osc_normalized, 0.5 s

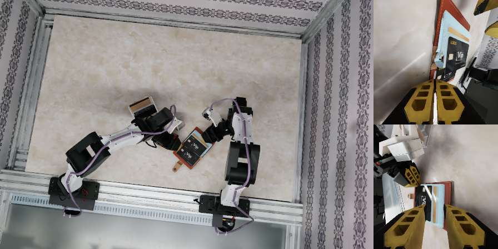R 273 -196 44, -21 68 -70, 65 -44 -62, 29. L 213 -92 16, -27 -65 -71, -28 -65 70, 0. Camera 55 -150 1451, 18 2 -98, 11 -99 0

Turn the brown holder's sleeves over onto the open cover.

[0.013, -0.028, 0.110, -0.155, -0.126, 0.037, 0.35, 0.000, 0.000, 0.000, 0.000, 0.000, 0.000, 1.00]
